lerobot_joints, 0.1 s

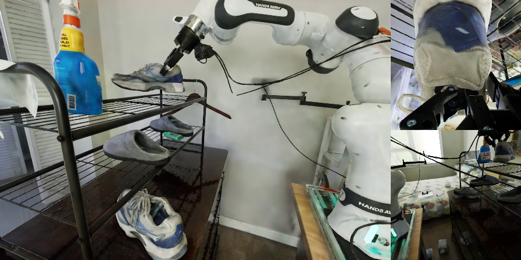R joints 96 -44 -80 -102 -29 127 -25, 680 7 432, 46 39 -80, -66 75 -1, 21. Camera 324 578 404, 34 -90 -28, -93 -37 4
{"j1.pos": 95.8, "j2.pos": -43.5, "j3.pos": -79.5, "j4.pos": -101.9, "j5.pos": -29.5, "j6.pos": 126.8, "j7.pos": -24.5, "grip.pos": 23}

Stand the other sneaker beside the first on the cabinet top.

{"j1.pos": 85.4, "j2.pos": -42.3, "j3.pos": -71.0, "j4.pos": -111.5, "j5.pos": -30.5, "j6.pos": 130.0, "j7.pos": -17.5, "grip.pos": 1}
